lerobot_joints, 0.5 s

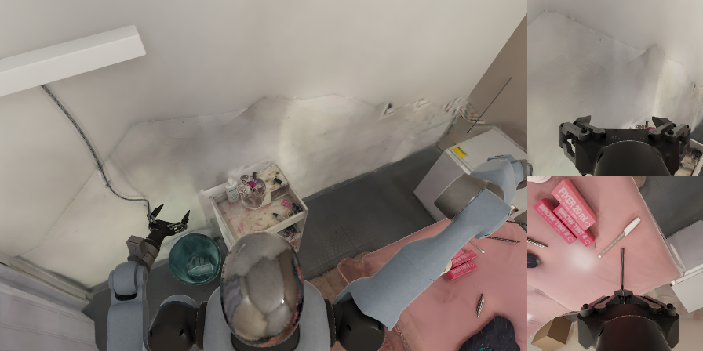R joints -99 -51 -7 65 43 17 -44, 342 -818 420, -10 -48 -87, 98 -19 0, 2. L joints 96 -63 -71 -135 -41 35 24, 418 317 427, 92 -28 -27, -28 -96 3, 103. Camera -101 -11 1398, 55 1 -83, -2 -100 -2
{"right_j1.pos": -98.5, "right_j2.pos": -50.8, "right_j3.pos": -6.9, "right_j4.pos": 64.6, "right_j5.pos": 43.3, "right_j6.pos": 17.0, "right_j7.pos": -43.7, "right_grip.pos": 2, "left_j1.pos": 96.3, "left_j2.pos": -62.9, "left_j3.pos": -71.0, "left_j4.pos": -135.3, "left_j5.pos": -40.6, "left_j6.pos": 35.4, "left_j7.pos": 24.1, "left_grip.pos": 100}

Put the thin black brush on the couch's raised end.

{"right_j1.pos": -104.2, "right_j2.pos": -47.1, "right_j3.pos": -4.8, "right_j4.pos": 63.8, "right_j5.pos": 42.4, "right_j6.pos": 14.6, "right_j7.pos": -39.0, "right_grip.pos": 0, "left_j1.pos": 96.3, "left_j2.pos": -62.9, "left_j3.pos": -71.0, "left_j4.pos": -135.3, "left_j5.pos": -40.6, "left_j6.pos": 35.4, "left_j7.pos": 24.1, "left_grip.pos": 100}
